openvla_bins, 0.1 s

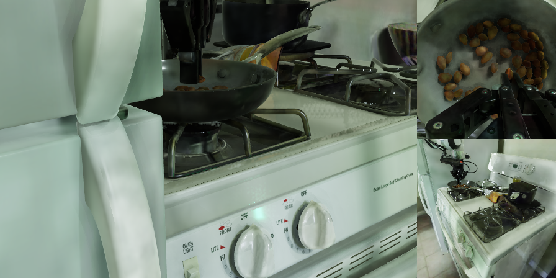R -20 -78 644, -1 96 28, -28 27 -92, 9. Camera 209, 0 -95 -30

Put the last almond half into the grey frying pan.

127 130 129 129 128 128 1
